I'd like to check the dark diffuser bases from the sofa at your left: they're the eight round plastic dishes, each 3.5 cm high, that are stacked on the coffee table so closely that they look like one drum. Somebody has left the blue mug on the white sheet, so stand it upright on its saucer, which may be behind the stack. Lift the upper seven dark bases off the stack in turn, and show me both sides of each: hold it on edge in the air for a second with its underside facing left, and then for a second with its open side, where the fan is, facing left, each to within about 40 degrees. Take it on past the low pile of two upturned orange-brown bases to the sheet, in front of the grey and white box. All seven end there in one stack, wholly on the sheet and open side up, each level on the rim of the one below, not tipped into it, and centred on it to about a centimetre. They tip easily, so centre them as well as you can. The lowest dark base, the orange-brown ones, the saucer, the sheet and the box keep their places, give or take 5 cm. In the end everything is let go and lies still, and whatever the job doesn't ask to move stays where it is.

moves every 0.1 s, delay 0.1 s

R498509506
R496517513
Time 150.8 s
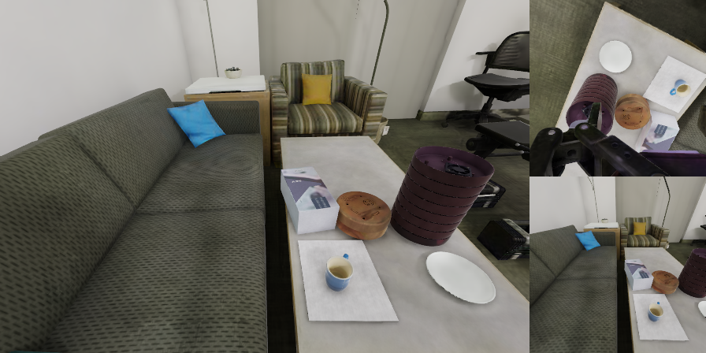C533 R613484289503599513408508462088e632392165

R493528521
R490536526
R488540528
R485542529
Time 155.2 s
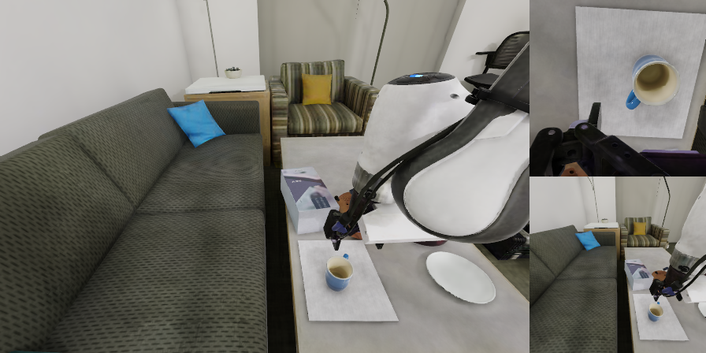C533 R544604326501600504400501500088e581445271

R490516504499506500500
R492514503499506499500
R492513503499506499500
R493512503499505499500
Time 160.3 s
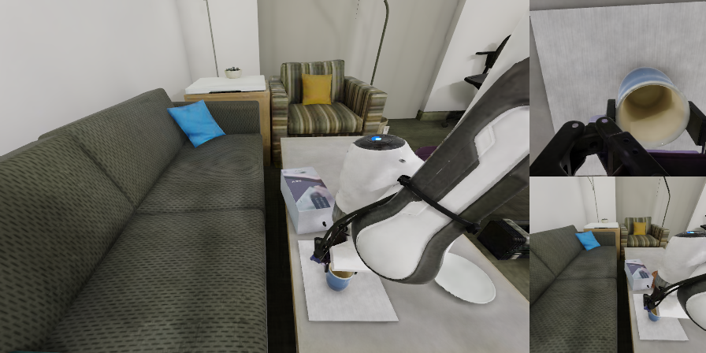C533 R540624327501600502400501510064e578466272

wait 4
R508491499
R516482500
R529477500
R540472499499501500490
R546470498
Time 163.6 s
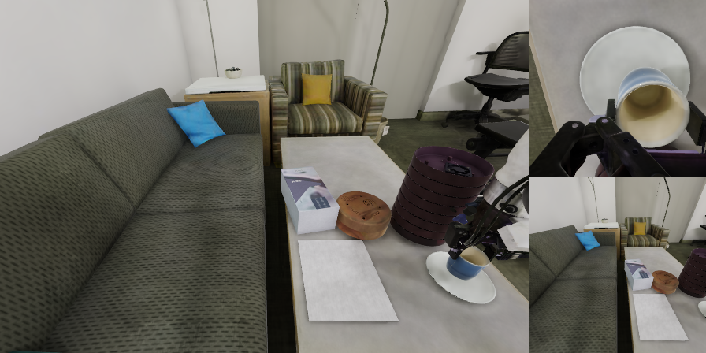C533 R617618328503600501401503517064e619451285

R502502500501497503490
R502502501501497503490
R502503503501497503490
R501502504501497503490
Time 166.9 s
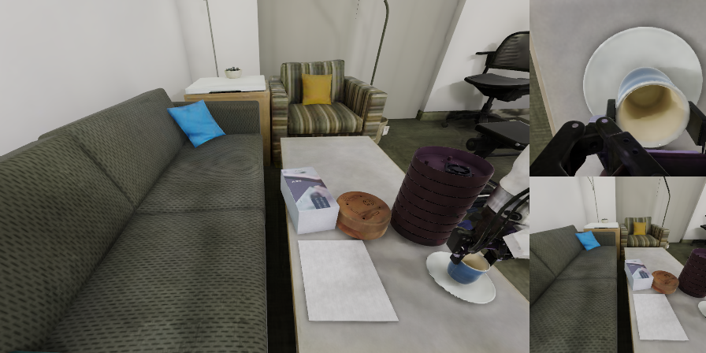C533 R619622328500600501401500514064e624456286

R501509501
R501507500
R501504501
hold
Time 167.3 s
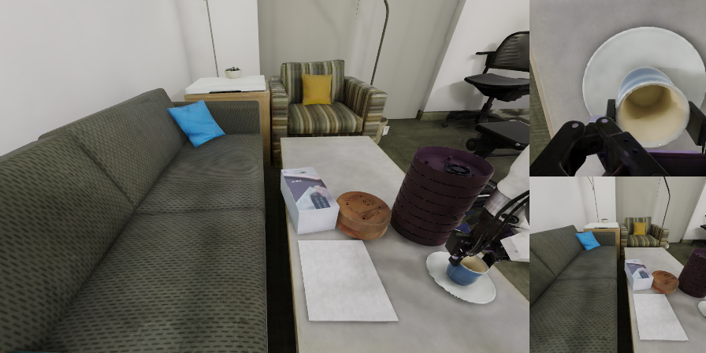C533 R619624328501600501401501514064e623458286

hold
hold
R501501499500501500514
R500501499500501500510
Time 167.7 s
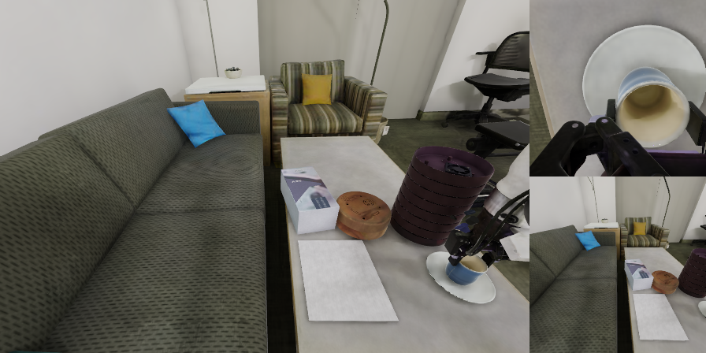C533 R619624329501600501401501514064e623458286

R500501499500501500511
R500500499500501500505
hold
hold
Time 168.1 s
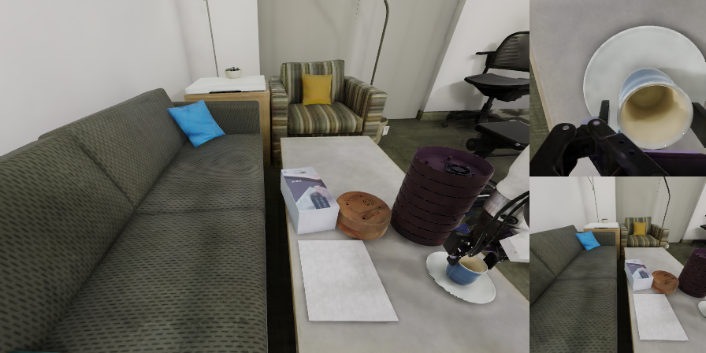C533 R619625329501600501401501514074e623458286

R499498500
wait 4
R500486499
R500474499
R501460498
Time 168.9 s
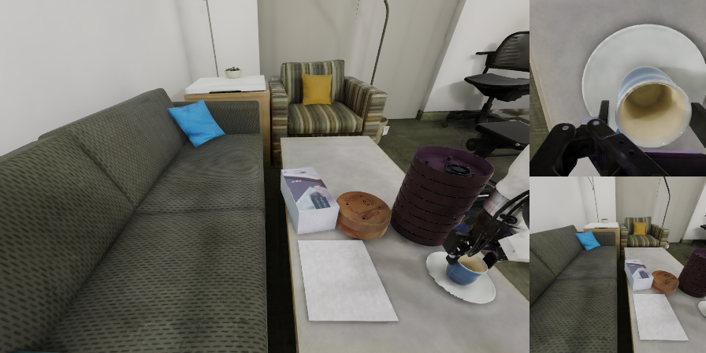C533 R619624329501600502401501515074e623456286

R501449495
R502443494
R503440492498499500500
R505440492497498501500
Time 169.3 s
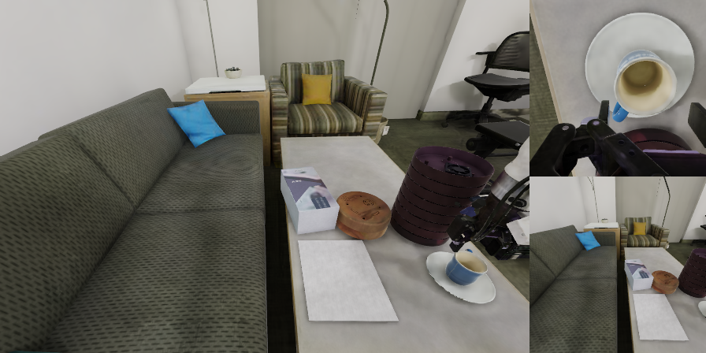C533 R619611332501600505401500515074e623447284

R508441492496498501500
R510442494496497501500
R510443496496497502500
R510445499496496502500
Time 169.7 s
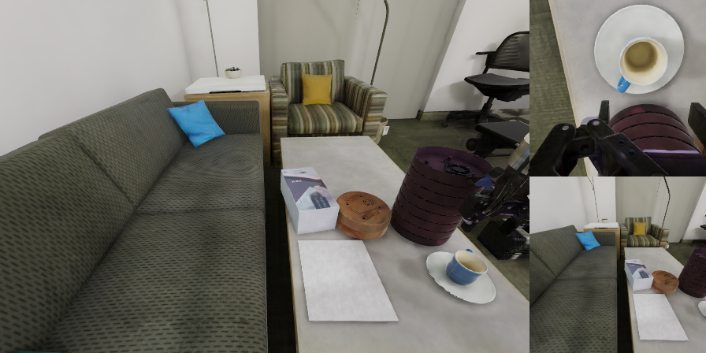C533 R621597334501600505401500514074e625434280

R510446501496496502500
R511448505496495502500
R512450507496495502500
R514453511496495502500
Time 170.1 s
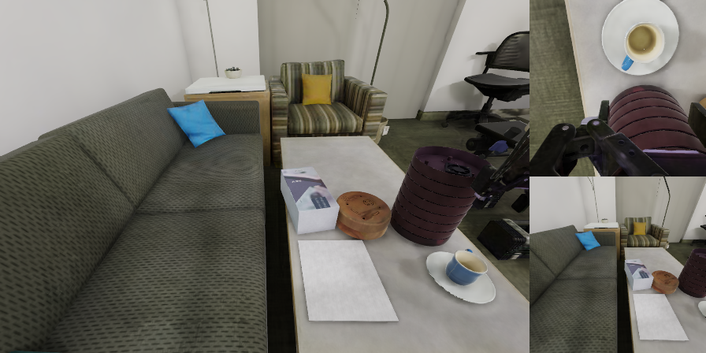C533 R624583339499600504401499512074e630424275

R515456515497495502500
R517460521497495502500
R518464526497495502500
R518470531497495503500
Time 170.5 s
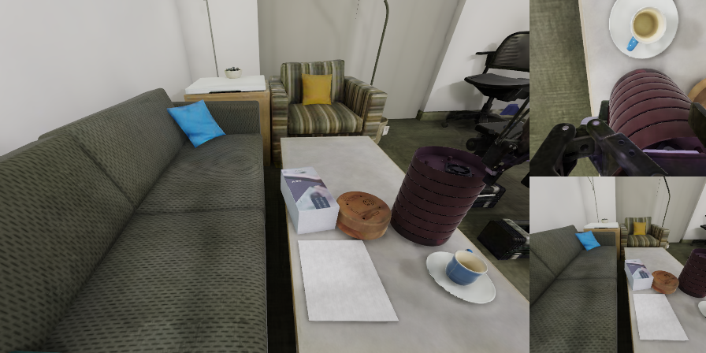C533 R629572345498600503400498509074e635418271

R518474534497495503500
R518481537497495503500
R519488540497495503500
R513495530497496503500
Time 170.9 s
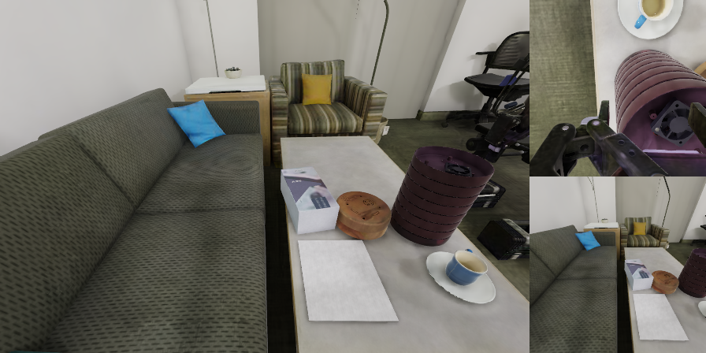C533 R634564356497600502400497506074e638418271

R512504529498496503500
R510508527498497503500
R510509527498497503500
R509508521498497502500
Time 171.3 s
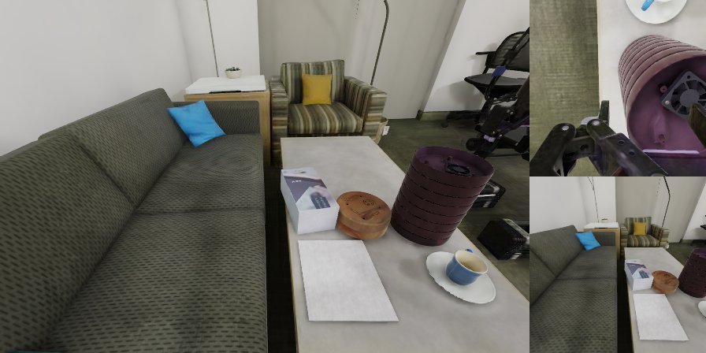C533 R637565364496600502400496503074e640422273

R508508518498497502500
R508508515498498502500
R507508514498498502500
R507508512498498502500
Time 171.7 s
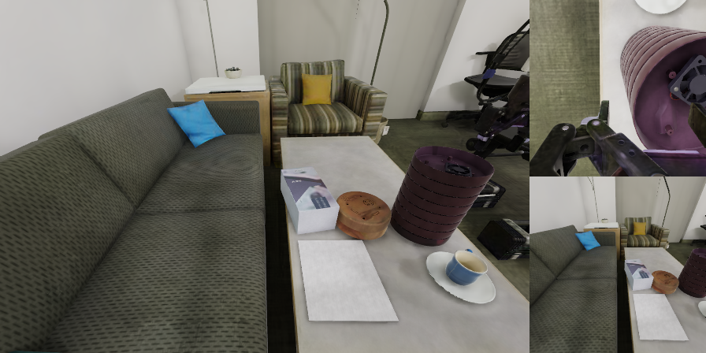C533 R638567368496600502400495502074e641426275

R507507511498498502500
R507507510497498502500
R507506510497498502500
R507505510498498502500
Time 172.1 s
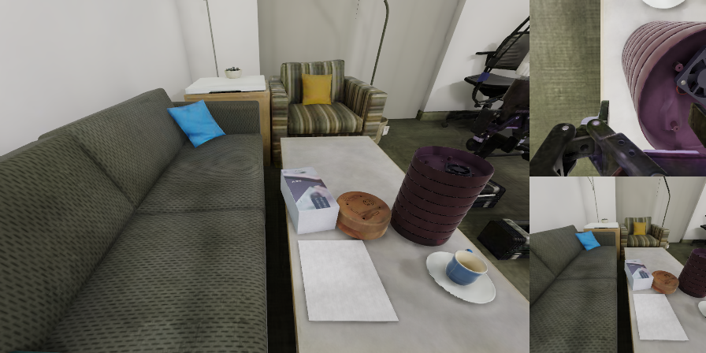C533 R639569371495600501400495502074e641430277

R505504507498498502500
R504502504498499502500
R504501502498499502500
R504500501498499502500
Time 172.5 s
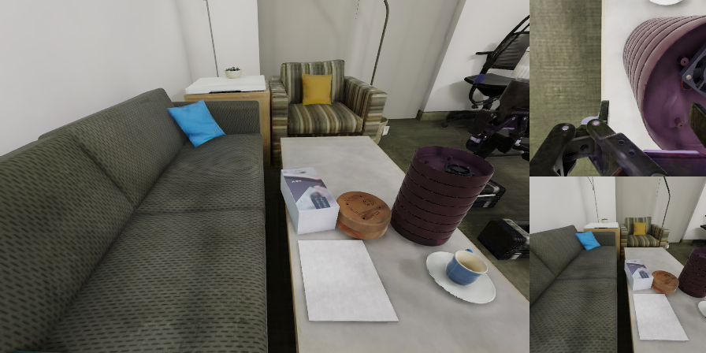C533 R639570372495600501400495501074e642432277

R504500501498499502500
R504500501
R503500501
hold
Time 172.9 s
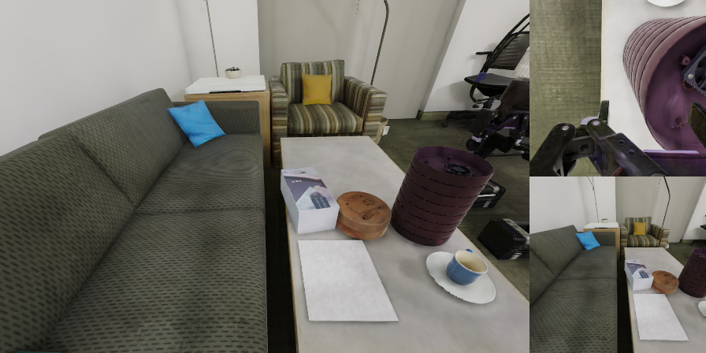C533 R641569372494600500400494501074e643432278

hold
hold
hold
hold
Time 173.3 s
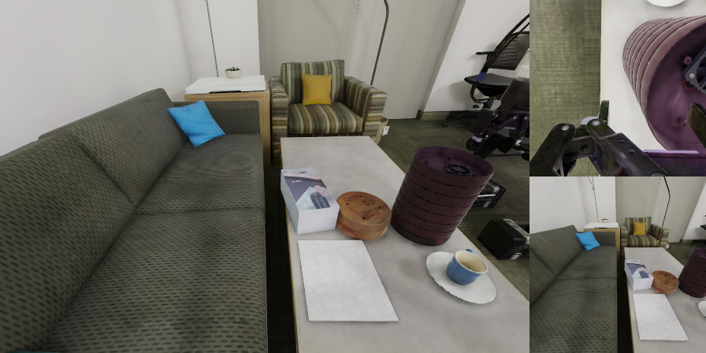C533 R640570373493600499400493500074e643433278

hold
hold
R500504499500500500460
R500508499500500500460
R500512500500500500460
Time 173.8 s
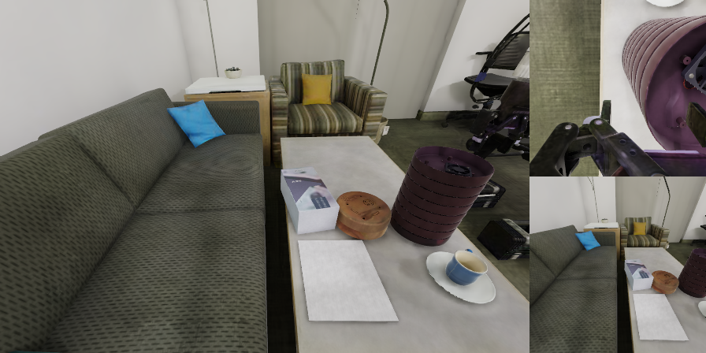C533 R640570372493600499400493500062e643433278

R501514501500500500460
R501511502501500499466
R501511503501500499475
R502510504502500499485
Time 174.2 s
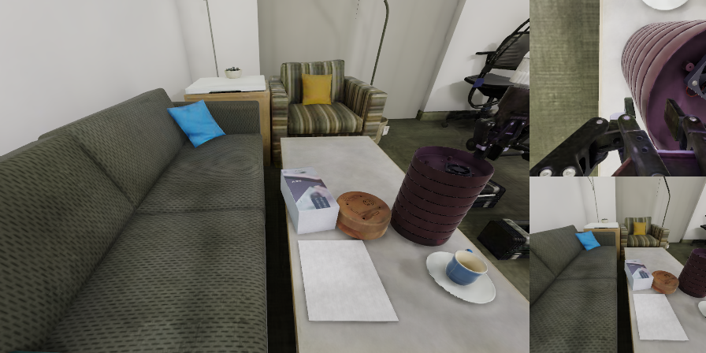C533 R640573371492600498400492501024e643435278

R502510504502500499494
R502511505
R502511505
R502511506
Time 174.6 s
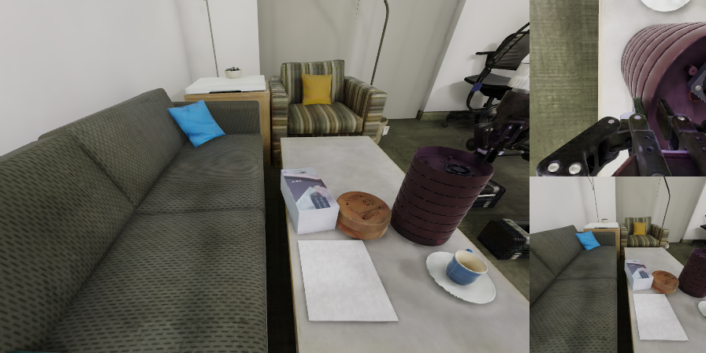C533 R640576371492600497400492501018e644437279

R502509506503499498500
R502506506503499498500
R503504506503499498500
R503503506503500498500
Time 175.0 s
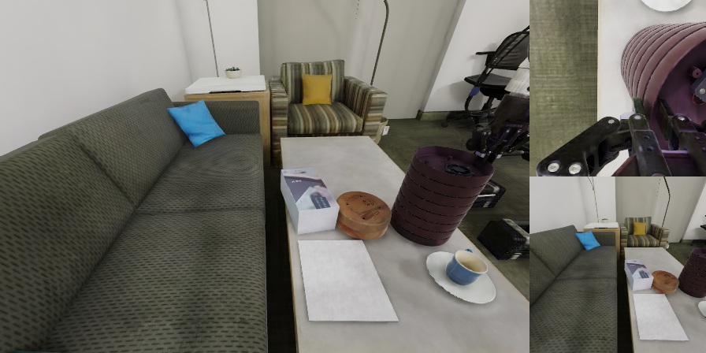C533 R640577371492600497400492501018e644438279

R503502506503500498500
R503502505502500498500
R502502503
R501502502
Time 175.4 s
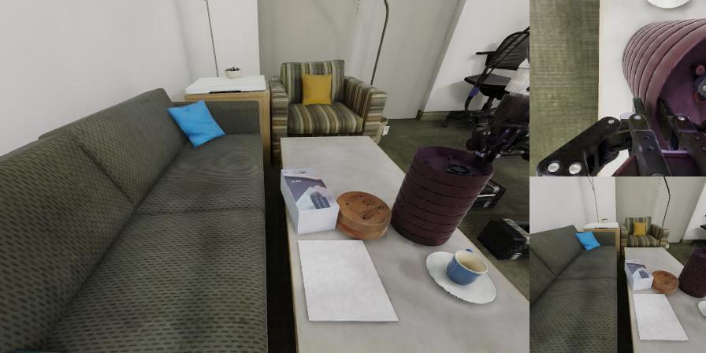C533 R640578372493600499400493500018e643438280

R500501502
hold
hold
hold
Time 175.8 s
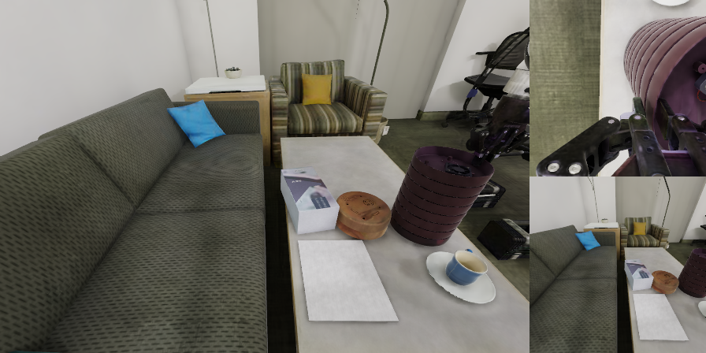C533 R640578373493600500400493500018e643439280

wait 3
R500500499500500500482
R500500499500500500482
R500500499500500500485
R500500499500500500495
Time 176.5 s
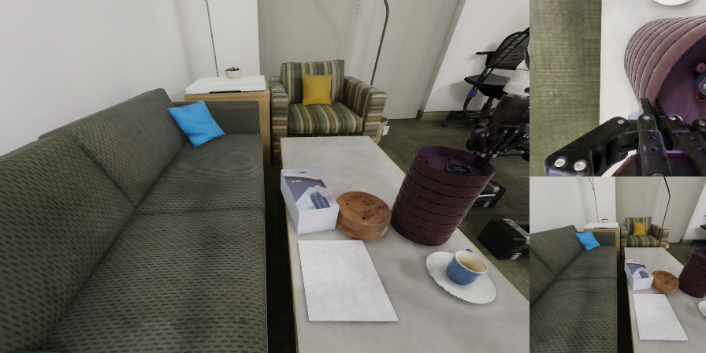C533 R640578373493600499400493500004e643439280

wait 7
R498488499500500502497
R496476498500500503497
R489464496499500508497
R483453492498500512497
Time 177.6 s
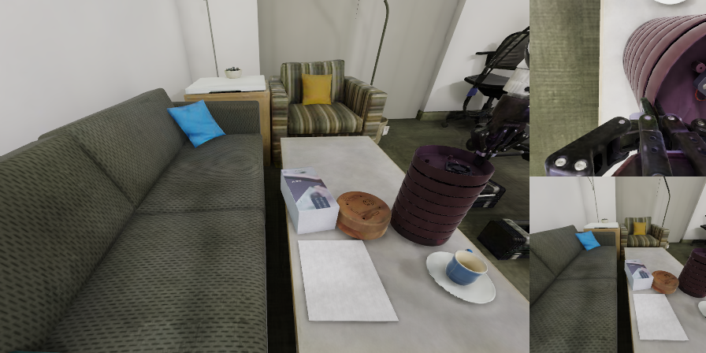C533 R640576374492600501400492500004e644437279

R476449486496499518497
R471448482496498521497
R467451480496497523497
R464455478496497524497
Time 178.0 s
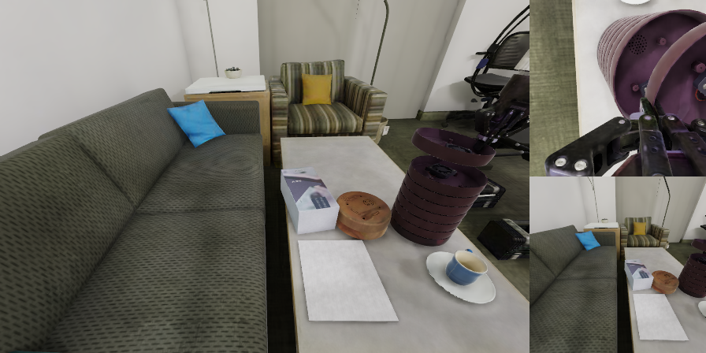C533 R633564373475597499403475503004e649433276

R460459478496496525497
R458461478497496525497
R457462479497496526497
R457462479497496526497
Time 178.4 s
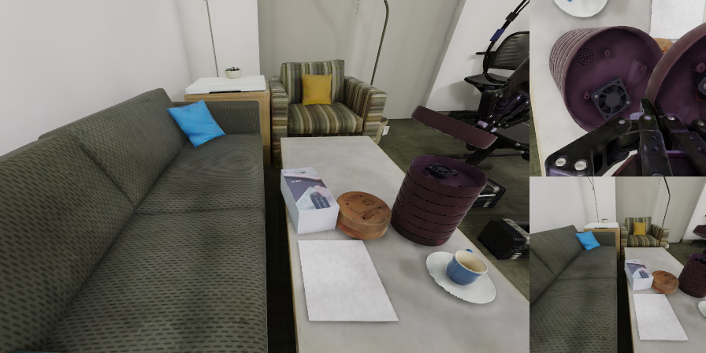C533 R622555369453588496412453504004e655430272

R457463481498497526497
R457465482498497526497
R455467483499497526497
R455469484499497526497
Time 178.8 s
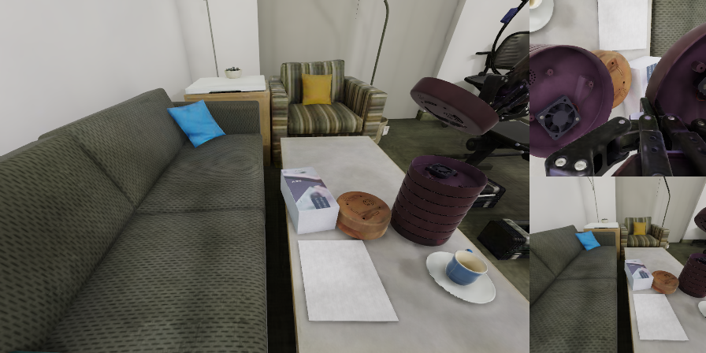C533 R610546364434575492425434506004e660430269

R454469485499498526497
R455469486499498525497
R467475489500498519497
R471476490500498517497
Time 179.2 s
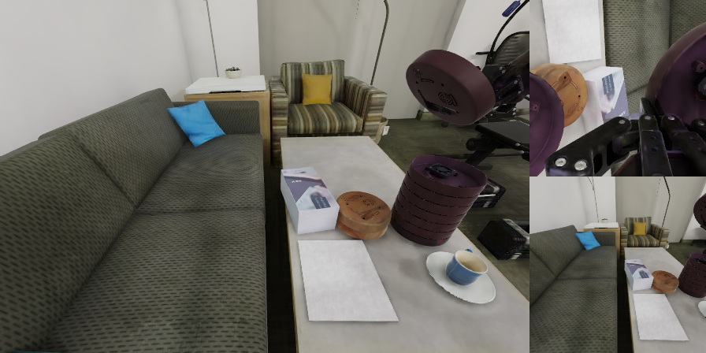C533 R598540361420560490440421507004e664432268

R473476491501499516497
R473475491501499516497
R478478492501499514497
R481480492501498512497
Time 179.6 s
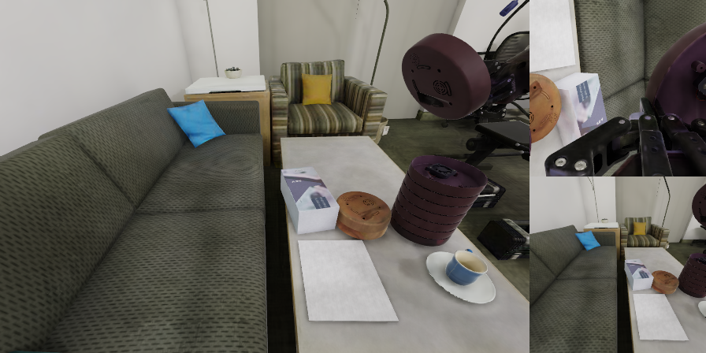C533 R591537359414551490448415509004e666434268

R484481493501498511497
R485481494502499510497
R486481494502499510497
R487481494502499510497
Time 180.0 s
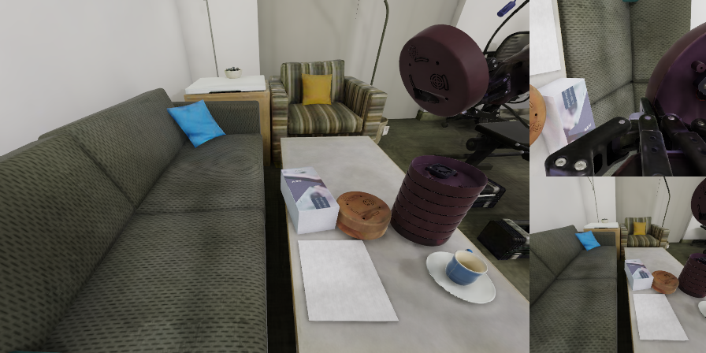C533 R587535358412546490453412509004e666436268

R488482494502499509497
R488482494502499509497
R490483495502499508497
R492484496502499507497
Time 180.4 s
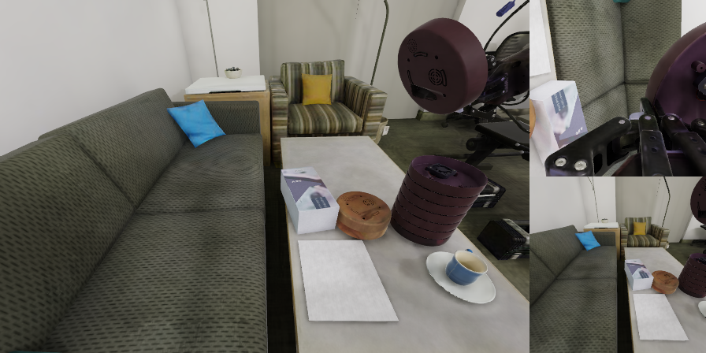C533 R585534357410542490457410510004e667436268

R494485497502498506497
R496486497502498506497
R496486497502499506497
R498488498502499505497
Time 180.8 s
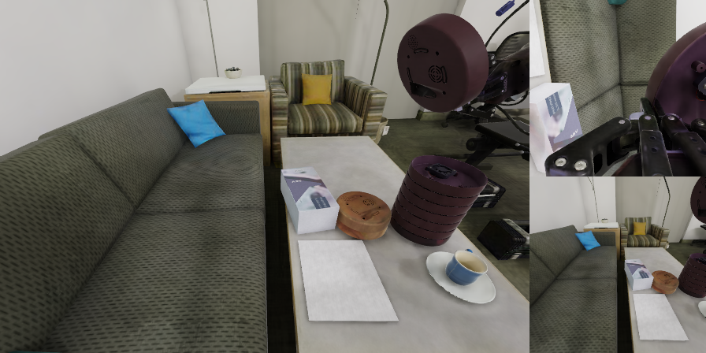C533 R584532357409540489459409509004e667436268

R499492499501499503497
R500496499
R499499499
hold
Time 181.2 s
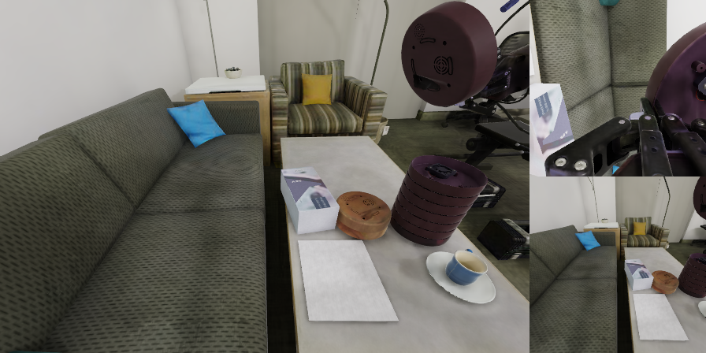C533 R584530356408537489462408508004e668436268

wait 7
R502512501501501495497
R504522502502501491497
R507537504503502484497
R510548504504502479497
R512553503505501474497
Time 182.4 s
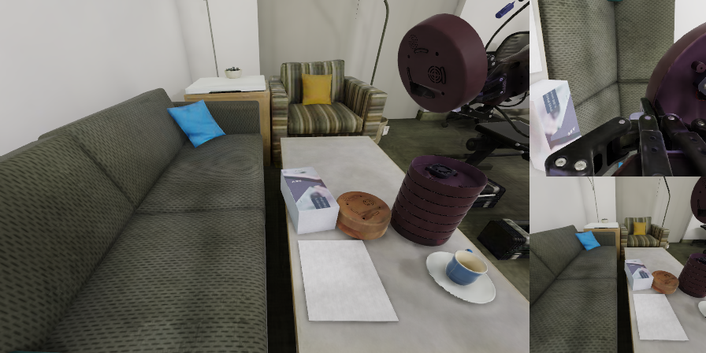C533 R584537358410544492456411508004e665436269

R514554502505501471497
R515551502505501469497
R516549502505501467497
R516544502504502466497
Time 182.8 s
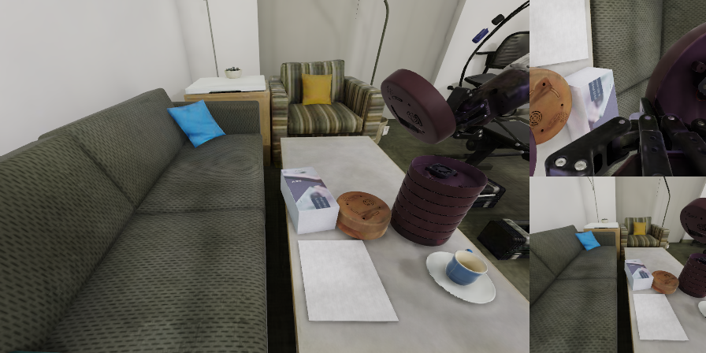C533 R586554359423564496436424505004e658435273

R516541502504503466497
R515535502505504466497
R514531501505504467497
R513526501505504467497
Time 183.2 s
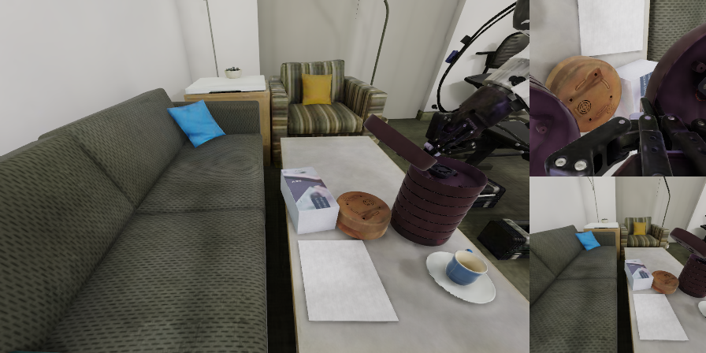C533 R588568360446584501416446504004e644432277

R511522501506504468497
R509517502506504468497
R507513502507504468497
R505509502507505469497
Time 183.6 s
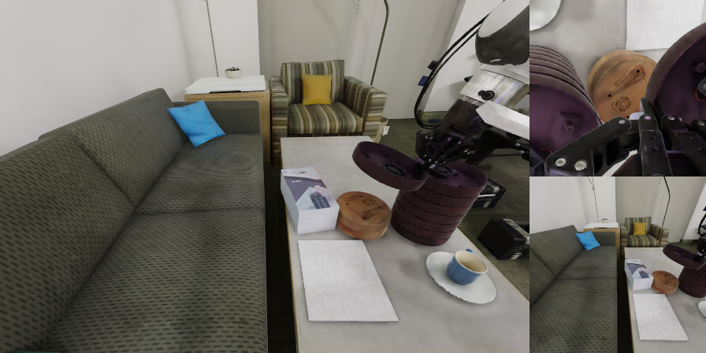C533 R590576360474596506404474506004e624430278

R502506503508505469497
R500503502508504470497
R499502503508504471497
R497502503509504471497
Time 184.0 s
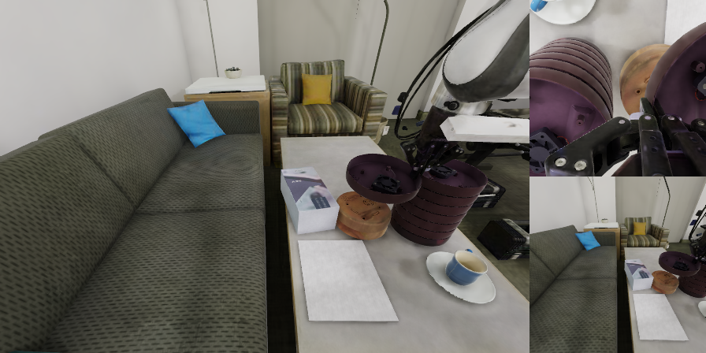C533 R589577361504599511400503510004e599430274

R498504502508504471497
R497504503507504470497
R495503506507504470497
R493500510508504469497
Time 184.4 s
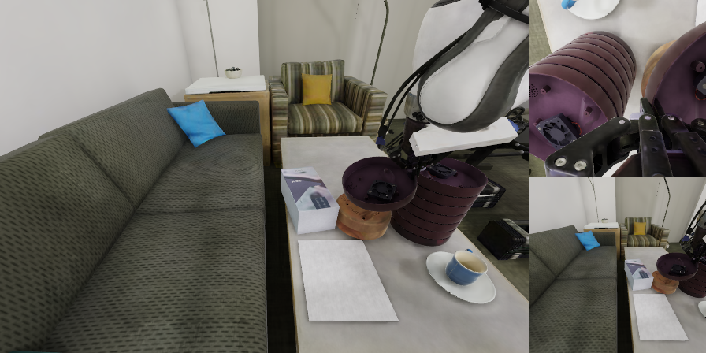C533 R586576359531594515406529515004e577435264

R493498512508503469497
R492495512509503468497
R492493513509503468497
R490490514509502468497
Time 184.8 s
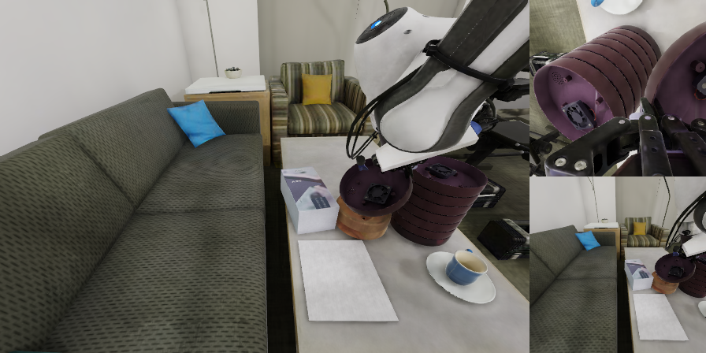C533 R582573358557581516418553522004e563446255

R489488515509502468497
R488486515509502469497
R488485515510502469497
R493491516508500477497
